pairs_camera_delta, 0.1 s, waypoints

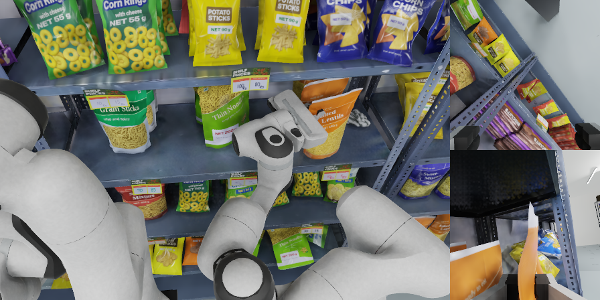R 280 -121 998, 89 -37 27, 46 75 -47, 12. L -498 359 887, -15 26 95, -52 80 -30, 78. Camera 865, 0 -68 -74

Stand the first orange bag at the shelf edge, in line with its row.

R: position x=-5 y=+13 z=+16 rotation rx=+0.2 ry=-1.0 rz=+1.4 grip=-2 | L: position x=+0 y=+0 z=+0 rotation rx=+0.2 ry=+0.2 rz=-0.2
